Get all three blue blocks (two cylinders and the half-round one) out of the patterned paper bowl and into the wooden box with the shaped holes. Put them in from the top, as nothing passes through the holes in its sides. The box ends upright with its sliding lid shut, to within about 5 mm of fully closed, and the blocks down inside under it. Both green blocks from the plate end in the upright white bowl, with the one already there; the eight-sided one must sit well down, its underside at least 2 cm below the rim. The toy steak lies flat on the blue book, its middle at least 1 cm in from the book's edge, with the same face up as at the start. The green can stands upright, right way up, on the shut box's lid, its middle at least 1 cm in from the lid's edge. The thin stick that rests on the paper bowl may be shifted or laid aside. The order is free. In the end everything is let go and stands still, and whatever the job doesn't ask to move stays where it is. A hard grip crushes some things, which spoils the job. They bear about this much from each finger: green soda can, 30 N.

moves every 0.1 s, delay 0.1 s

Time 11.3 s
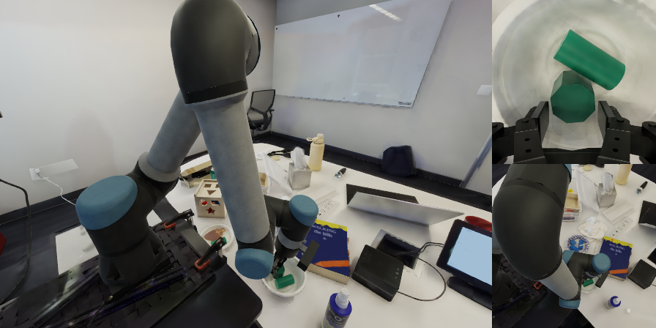C527 R522653355484598513437500423043

R500477500500500500516
R500476500500500499516
R500475500500500499516
R500478500500500499516
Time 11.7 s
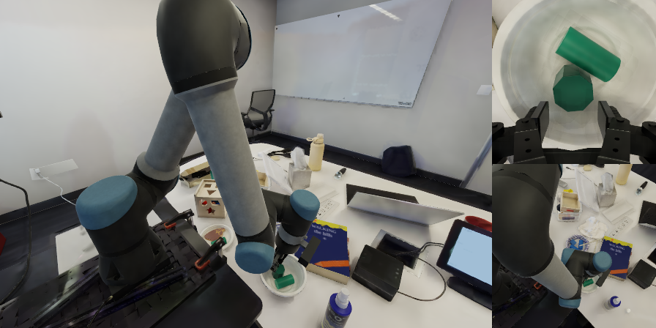C527 R522649355483598513437500423043

R500483500500500500508
R500488500
R500492500
R500495500
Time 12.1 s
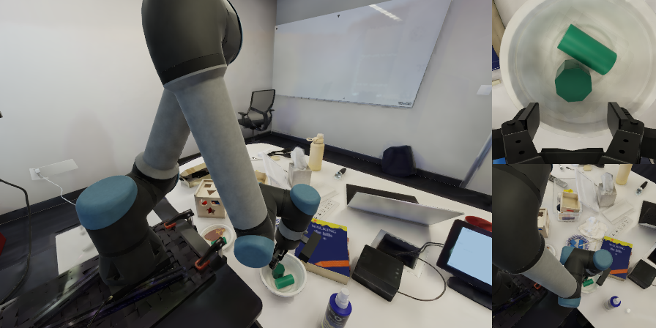C527 R522645355484598513437500423059

R501496499
R501497499
R501498499
hold
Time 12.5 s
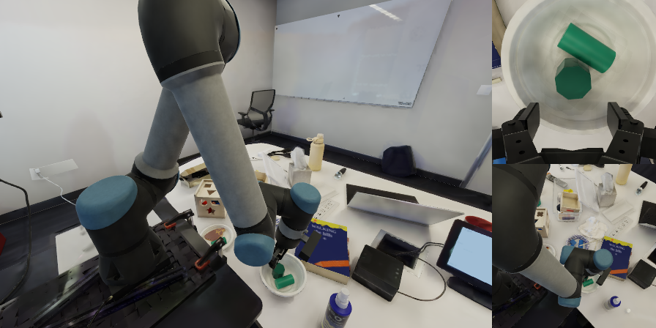C527 R522644355483598513437500423059

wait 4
R497502504499498499500
R487506517497491498500
R472510535495480496500
R453514555492468494500
